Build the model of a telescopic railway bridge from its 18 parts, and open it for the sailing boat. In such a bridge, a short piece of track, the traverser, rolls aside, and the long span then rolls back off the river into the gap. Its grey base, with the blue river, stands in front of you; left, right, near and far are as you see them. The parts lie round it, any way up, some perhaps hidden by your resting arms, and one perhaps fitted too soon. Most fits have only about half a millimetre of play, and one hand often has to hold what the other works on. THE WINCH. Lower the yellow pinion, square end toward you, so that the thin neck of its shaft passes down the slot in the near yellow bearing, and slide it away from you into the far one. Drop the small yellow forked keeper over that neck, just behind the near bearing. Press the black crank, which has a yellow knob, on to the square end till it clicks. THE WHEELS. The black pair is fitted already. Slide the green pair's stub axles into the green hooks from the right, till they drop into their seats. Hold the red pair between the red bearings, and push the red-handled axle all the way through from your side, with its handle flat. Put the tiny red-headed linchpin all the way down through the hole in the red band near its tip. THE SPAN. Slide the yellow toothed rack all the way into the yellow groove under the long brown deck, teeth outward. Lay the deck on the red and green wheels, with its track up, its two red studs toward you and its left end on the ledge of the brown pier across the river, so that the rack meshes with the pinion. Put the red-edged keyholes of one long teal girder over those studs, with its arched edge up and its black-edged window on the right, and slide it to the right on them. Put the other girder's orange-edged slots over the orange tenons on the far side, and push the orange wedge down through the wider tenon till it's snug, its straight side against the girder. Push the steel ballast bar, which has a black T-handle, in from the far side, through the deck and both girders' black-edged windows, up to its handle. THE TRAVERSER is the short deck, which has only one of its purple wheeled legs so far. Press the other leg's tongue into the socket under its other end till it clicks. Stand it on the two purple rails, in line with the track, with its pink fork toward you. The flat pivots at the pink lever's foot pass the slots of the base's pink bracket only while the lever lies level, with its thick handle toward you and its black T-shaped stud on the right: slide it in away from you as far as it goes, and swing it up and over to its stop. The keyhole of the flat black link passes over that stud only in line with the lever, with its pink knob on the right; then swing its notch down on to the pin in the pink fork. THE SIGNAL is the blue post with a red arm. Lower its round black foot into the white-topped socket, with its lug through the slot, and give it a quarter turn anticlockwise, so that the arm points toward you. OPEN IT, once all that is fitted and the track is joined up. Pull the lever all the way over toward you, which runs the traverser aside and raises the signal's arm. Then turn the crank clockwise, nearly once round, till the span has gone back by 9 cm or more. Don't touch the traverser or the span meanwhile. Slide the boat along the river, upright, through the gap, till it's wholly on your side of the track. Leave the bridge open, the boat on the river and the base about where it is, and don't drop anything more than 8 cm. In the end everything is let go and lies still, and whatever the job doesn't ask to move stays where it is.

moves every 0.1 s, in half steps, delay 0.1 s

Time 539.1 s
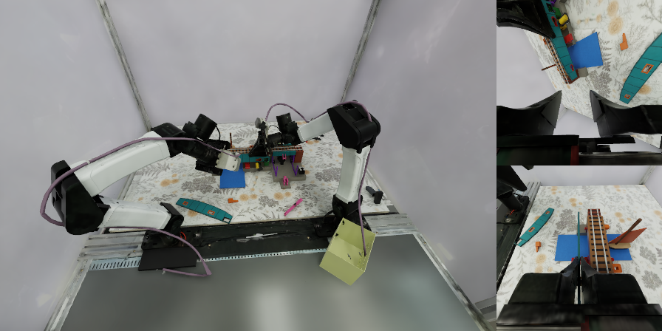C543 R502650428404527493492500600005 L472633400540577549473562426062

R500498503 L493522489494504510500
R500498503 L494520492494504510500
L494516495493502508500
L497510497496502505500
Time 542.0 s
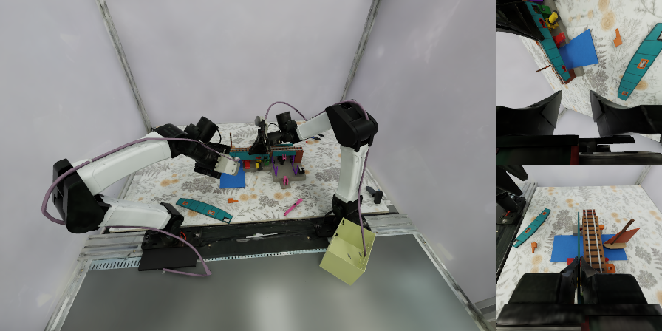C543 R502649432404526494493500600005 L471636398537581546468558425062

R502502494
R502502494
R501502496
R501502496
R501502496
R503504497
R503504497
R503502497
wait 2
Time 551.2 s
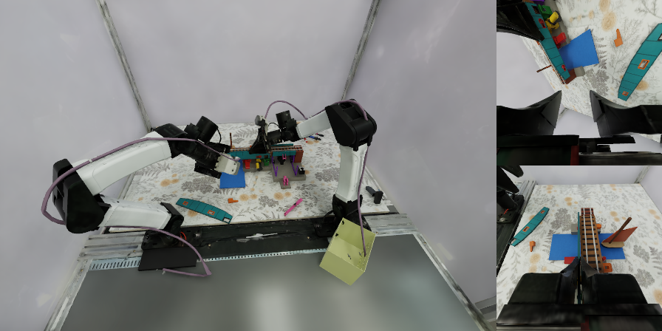C543 R503650433404528494493500600005 L471636398538580546469558425062

R496498502
R496496502
R497498503
R496498505
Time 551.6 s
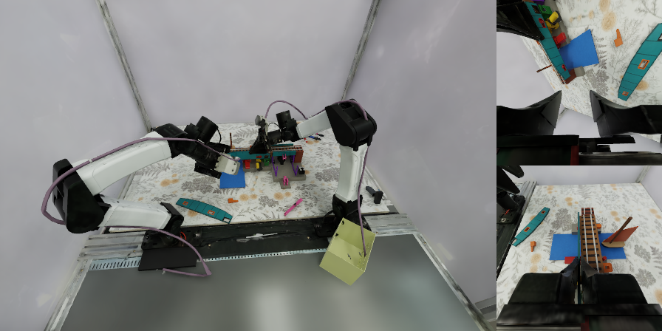C543 R503650433404528493493500600005 L471636398538580546469558425062

R497498503
R497498503
R497498503
R499500504
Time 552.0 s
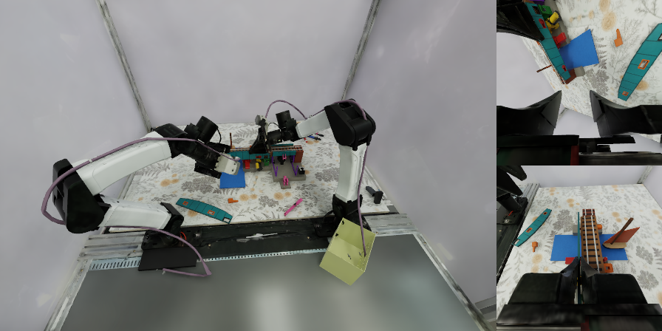C543 R502650433404526491492502600005 L471636398538580546469558425062

R498500506
R498500506
R498498506
R499498504
R499498504
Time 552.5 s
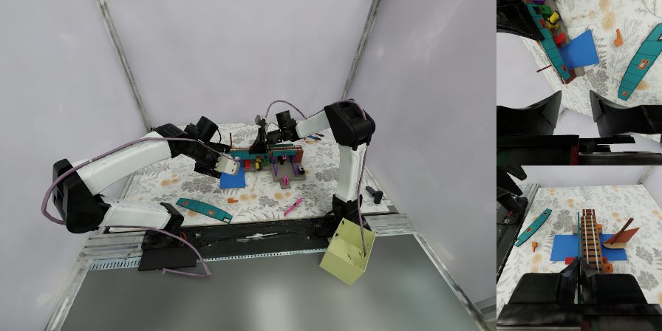C543 R502650433404526492492502600005 L471636398538580546469558425062

R500500506
R500498506
R500500506
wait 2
R500500506
hold
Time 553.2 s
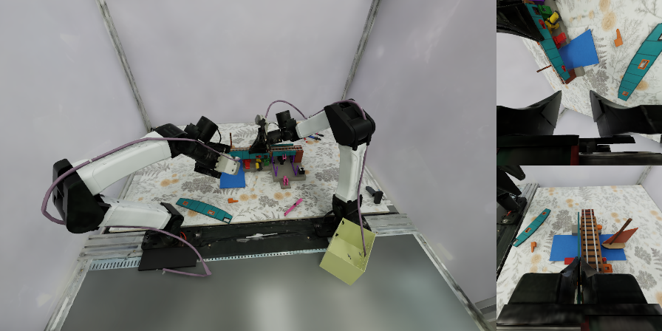C543 R502650434404526493492501600005 L471636398538580546469558425062

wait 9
R502500501
R500502503
hold
hold
hold
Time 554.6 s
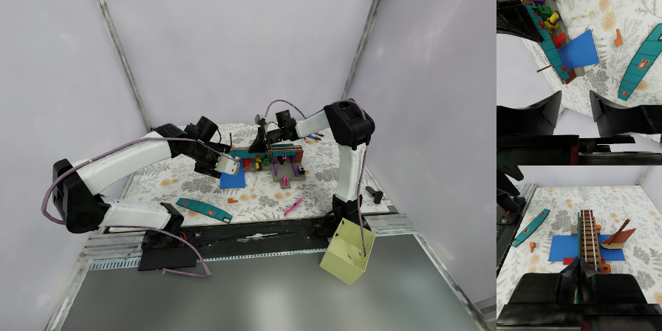C543 R502650434404526492492501600005 L471636398538580546469558425062

hold
R503504500
R506504500
R506504500
R506504500
R506504500
R506504500
R506504500
R506504500
R504504498
R503504500
R503504500
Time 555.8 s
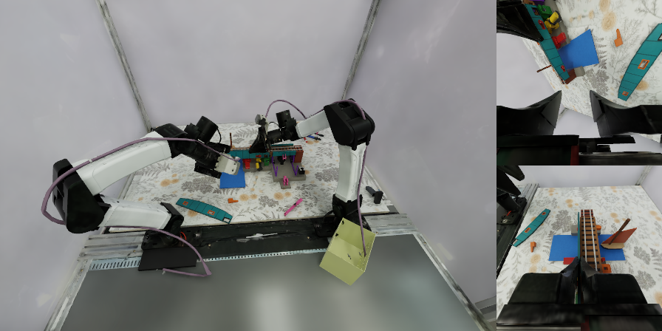C543 R502650434404526492492501600005 L471636398538580546469558425062

R503504500
R503504500
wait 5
R504502498
R507502498
R506500500
R506500500
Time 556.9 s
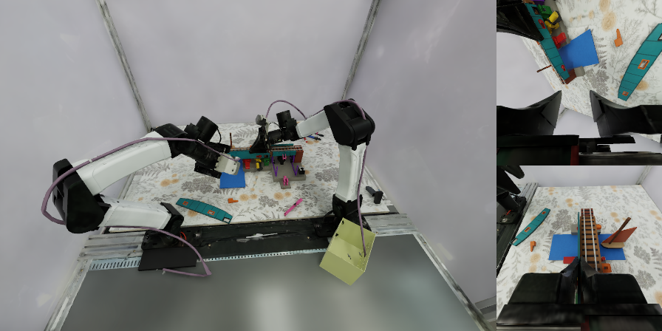C543 R503650434404526492492501600005 L471636398538580546469558425062

R504500498
hold
hold
hold
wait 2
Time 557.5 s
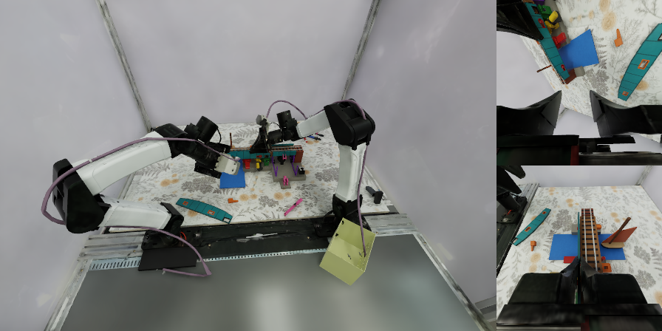C543 R503650434404526492492500600005 L471636398538580546469558425062

hold
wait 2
R500498497
R501496496
R500496494
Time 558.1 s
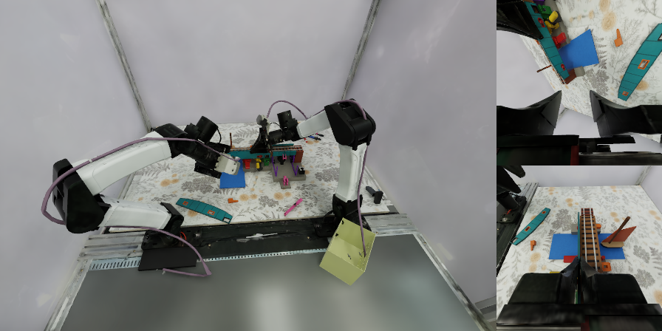C543 R504650434404526493492500600005 L471636398538580546469558425062

R498496496
R500496497
R498496496
R498496496
R498496496
R498498496
R498498496
R500496497
R498498496
R498498496
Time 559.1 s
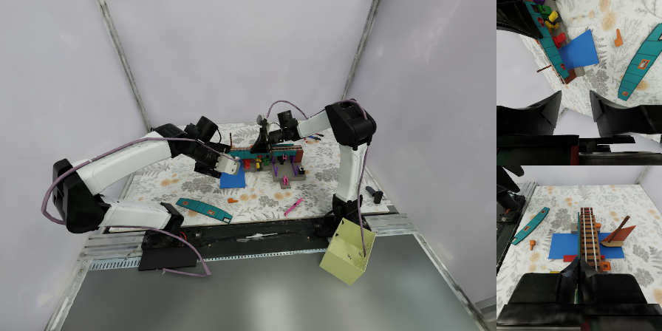C543 R504650434404527493493500600005 L471636398538580546469558425062

R498498496
hold
R501498498
R504498498
R504498498
R504498498
hold
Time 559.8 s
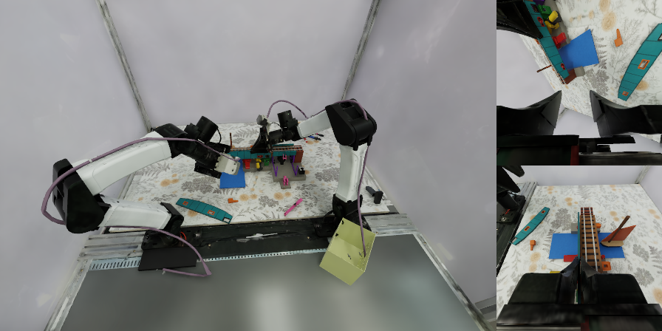C543 R504650434404527493493500600005 L471636398538580546469558425062

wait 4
R504500498
R507498498
R505500497
R504500498
hold
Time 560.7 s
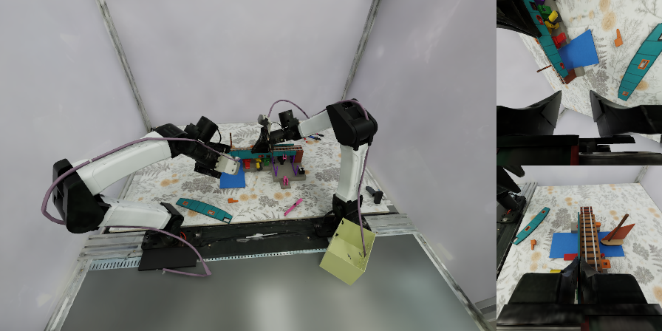C543 R505650434404527493493501600005 L471636398538580546469558425062

hold
hold
hold
hold
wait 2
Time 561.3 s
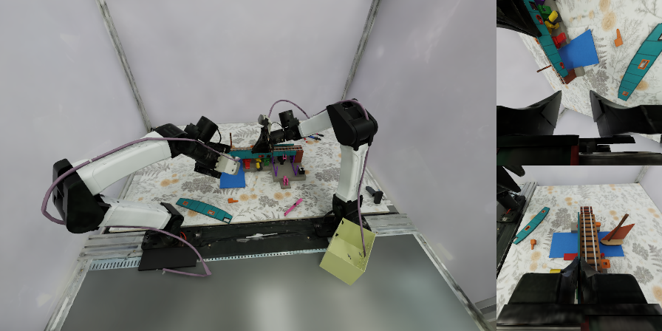C543 R505650435404527493493500600005 L471636398538580546469558425062

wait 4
R501500498
R504500498
hold
hold
hold
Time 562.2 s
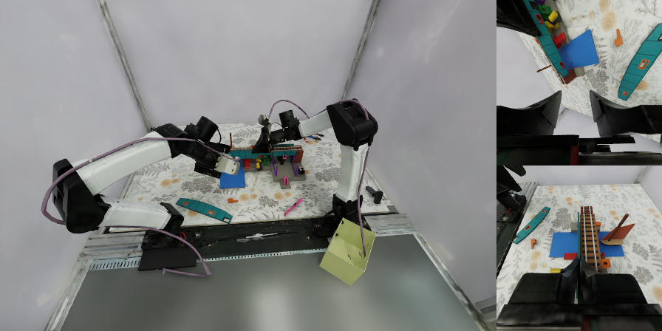C543 R506650434404526493493500600005 L471636398538580546469558425062

hold
R504498498
R506500500
R506498500
R504500498
hold
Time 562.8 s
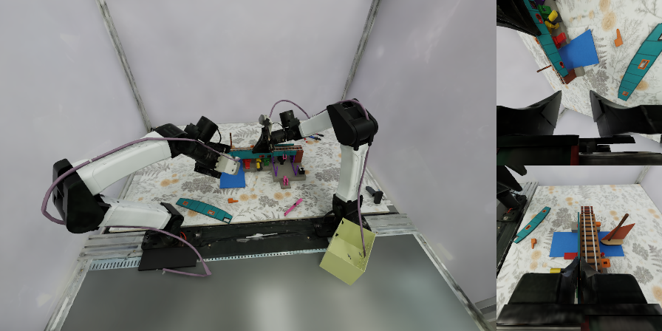C543 R506650434404526492492500600005 L471636398538580546469558425062

hold
hold
hold
hold
hold
hold
hold
hold
R500500503
R497500503
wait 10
R499500502500500500517
R499500502500500500517
R499500502500500500515
R499498504
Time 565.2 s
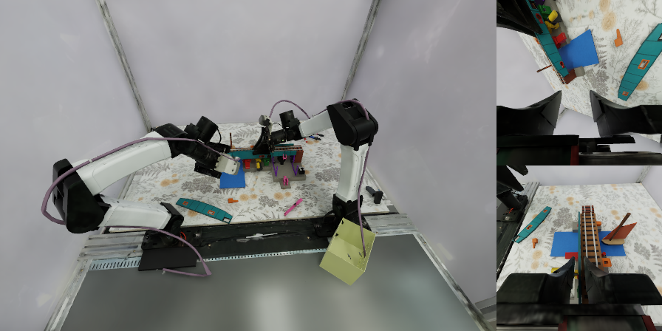C543 R506650434404526492492502600021 L471636398538580546469558425062

R498496506
R498496506
R498496506
R498496506
R498496506
R498496506
R498496506
R499498504
hold
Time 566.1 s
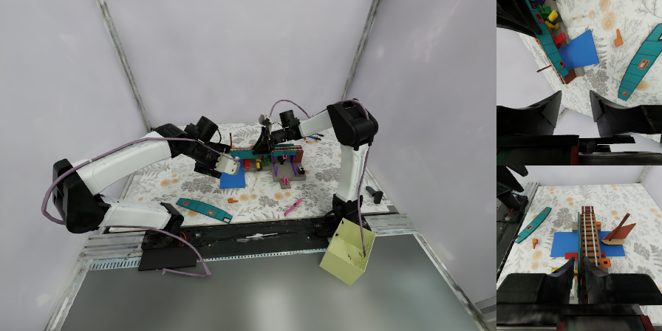C543 R506649434404526492492501600021 L471636398538580546469558425062

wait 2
R499494502 L497504500497494497500
R500486500 L494506498492488493500
R498470499 L491514495486476488500
R500456497 L487520491482466482500
R501446493 L484524488477458478500
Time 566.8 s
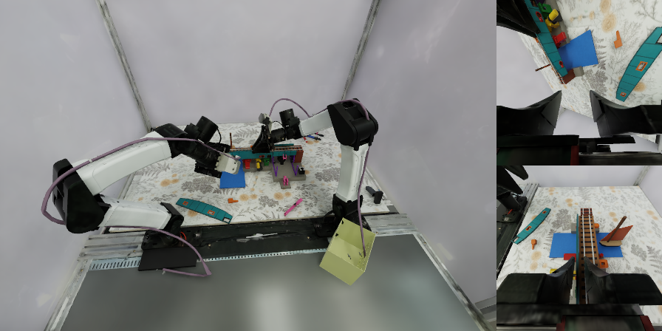C543 R506647435404526492492500600021 L471636398537580547476557422062

R503438490 L483530486473452477500
R503438487 L483534483471452475500
R505442485494500498500 L483538480470450477500
R507448485493500496500 L481542479468450475500
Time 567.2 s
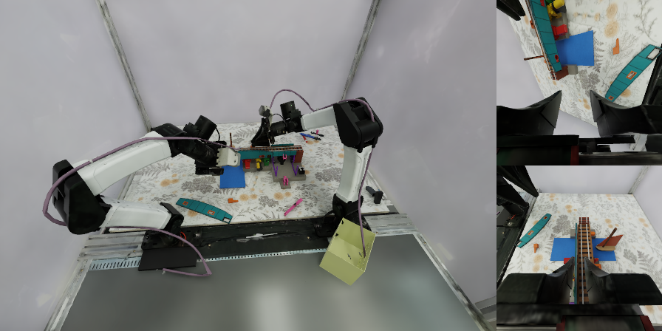C543 R505637436403524493492497600021 L469638397536580547499551414062

R510450485491500495500 L483542477468448475500
R522454487485502493500 L483544477469448478505
R533456489482502490500 L485542477469448478505
R556466490475504486500 L484542476469448478505
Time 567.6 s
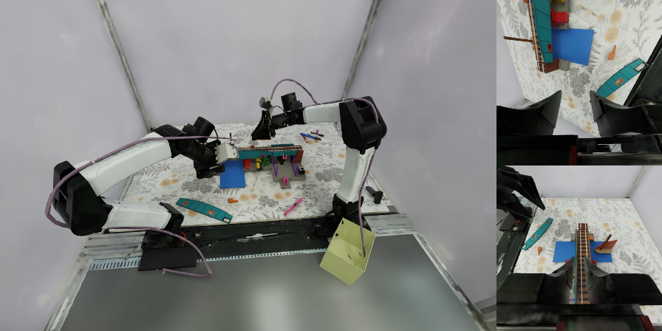C543 R507630437404526494493499600021 L467641396534582546525540412066

R576476489467506483500 L483542477469446478500
R590484485459508480500 L483540477472450481500
R595486479452510482500 L485538477473452482500
R579496470455506485500 L487534478476460485500
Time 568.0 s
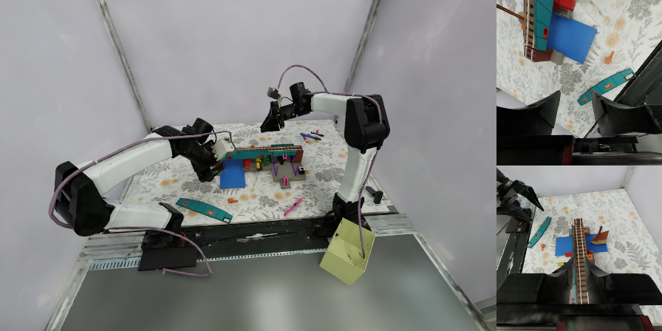C543 R519623442405532499502507600021 L465644394531583546548528417068

R576502467448506487500 L487534478475460486500
R577508469445506487500 L486536480475460486500
R564508471448504490500 L487534478478464489500
R564504471451506492500 L484538476475460489500
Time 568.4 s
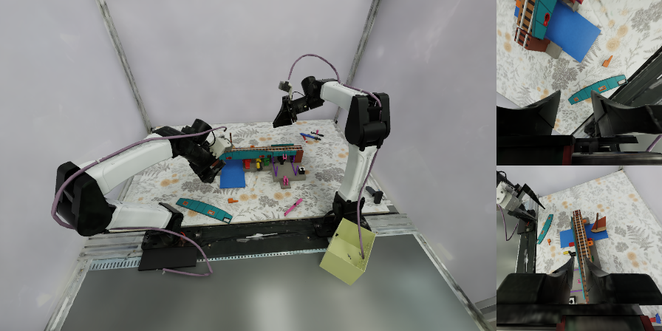C543 R531620444408538501510522597021 L464646393529585545564518425068

R561500466453506494500 L484536476475456486500
R547500467456504496500 L481538476472450487505
R535500469463502497500 L479540472471446485505
R519506469469500500500 L481540470469446487500
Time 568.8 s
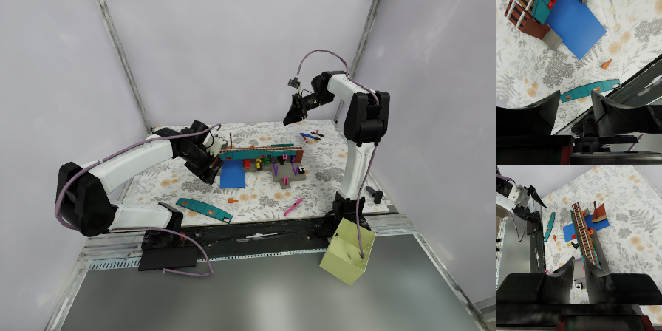C543 R540618444409541500515533593021 L462649392525586544579508439072

R505510467476498500500 L481540470469444487500
R498508472480496502500 L481540470471444488500
R497508476483496501500 L481540470471444488500
R497508479485498503500 L479540469471444488500
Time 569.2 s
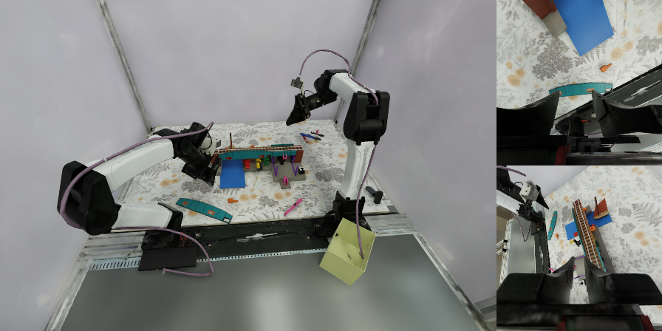C543 R541619442409542498515537592021 L461652391521589541592497460072

R497508482485498503500 L478540470469442490500
R496506486487498502500 L478540470471442491500
R495506488487498502500 L481538470471442491500
R497504492492500503500 L480538467471442491500
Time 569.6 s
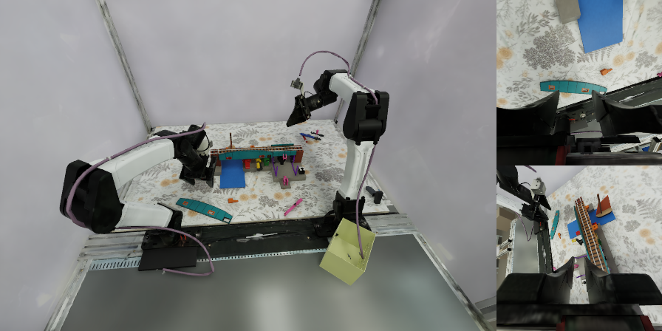C543 R541620441409542496515542590021 L459655389517591537598488485072

R497498495 L480536467471442491500
R497494497 L480538467470442492500
R497496497 L480538467471442494500
L480538467470442495500
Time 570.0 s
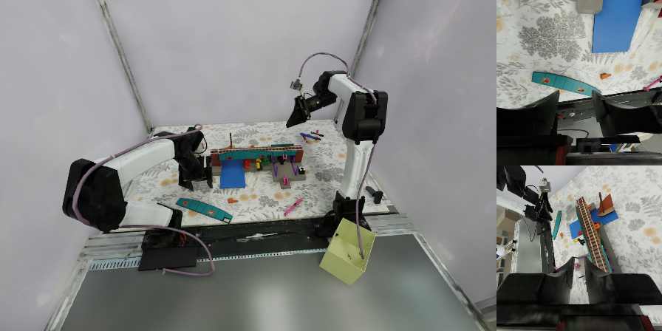C543 R541620440409540495514543589021 L457658388512594533598483512072

L480536465470442495500
L479536466470442495500
L479536463471442497500
R500494500 L479536463471440497500
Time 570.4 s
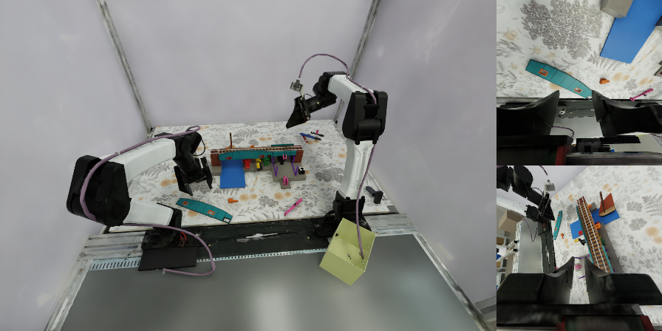C543 R541620440409540494514545588021 L455661387508596527590481538072

R500494500 L482534463470440498500
R500494500 L480534465470440498500
R500496500 L479534463469440500500
L479534461469440500500
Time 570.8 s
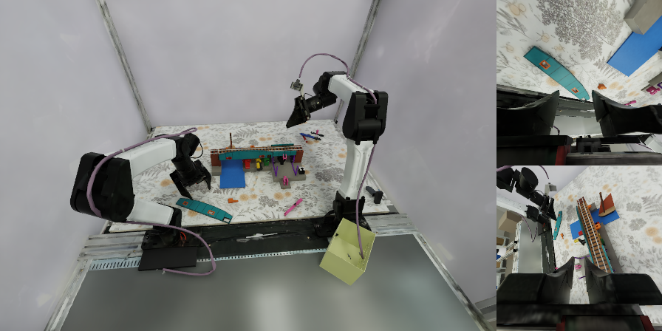C543 R541620440409540495514544589021 L454664385505598520576483562072

L481534460469440500500
L481534460469442500500
L483532459467440501500
L484532460470446501500
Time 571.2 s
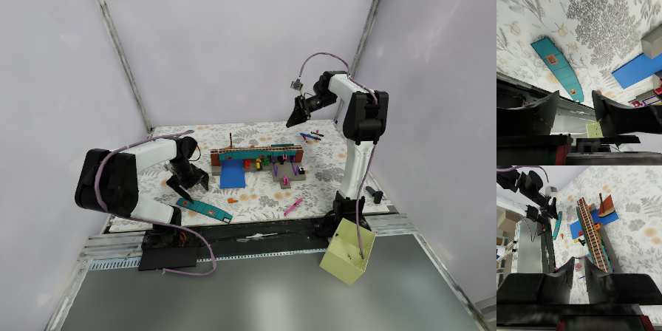C543 R541619440409540495514544589021 L452667384503599512557489581072

L487530460472450502500
L487526463477464502500
L490526465480474502500
L490528468483484501500
